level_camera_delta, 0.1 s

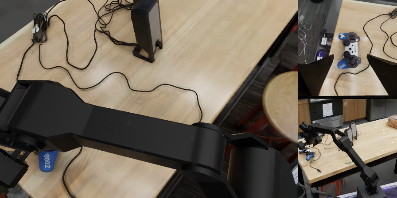R -227 486 172, -43 87 24, 49 0 87, 86. Camera 580, 0 89 46, 100 0 0

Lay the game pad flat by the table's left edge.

done
